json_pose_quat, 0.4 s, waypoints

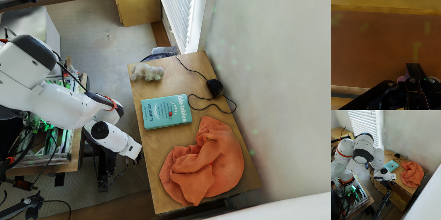R 414 -240 -55, 34 -4 -94, -14 99 -10, 0. Camera 518 -530 967, 3 46 -89, 100 -7 -1
{"arm": {"position": [0.414, -0.240, -0.055], "rotation": [0.169, -0.079, 0.982, -0.035], "gripper": 0.000}}

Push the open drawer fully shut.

{"arm": {"position": [0.432, -0.244, -0.058], "rotation": [0.178, -0.073, 0.981, -0.033]}}
